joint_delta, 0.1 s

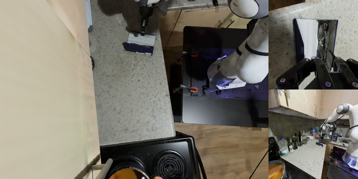R joints -25 20 -9 -126 36 126 -54, 450 -197 91, 5 48 -87, 12 87 48, 22. Camera 474 272 1036, 1 -15 -99, -100 -5 0

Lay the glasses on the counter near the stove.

R508482494477501514497501
